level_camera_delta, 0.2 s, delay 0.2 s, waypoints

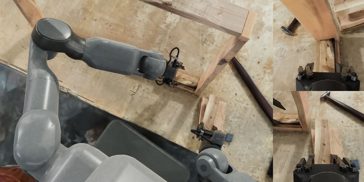R 286 1221 170, 16 84 52, 95 0 -30, 43. L 189 1248 383, 51 85 13, -34 33 -88, 63. Camera 1310, 0 97 25, 100 0 0

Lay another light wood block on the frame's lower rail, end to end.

R452505482500462500457 L491480493501499500501
